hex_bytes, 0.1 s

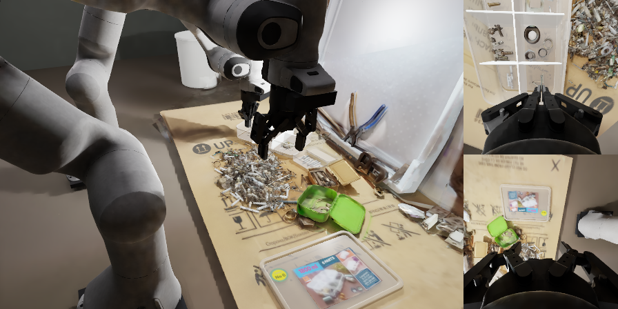R 108 345 570, -3 100 -1, -90 -3 -44, 85. L 71 582 1199, -2 100 1, -61 -1 -80, 3. Camera 647, 0 53 85, 100 0 0

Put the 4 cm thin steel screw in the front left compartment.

8008008008008008000008027FD84B800800800FFF
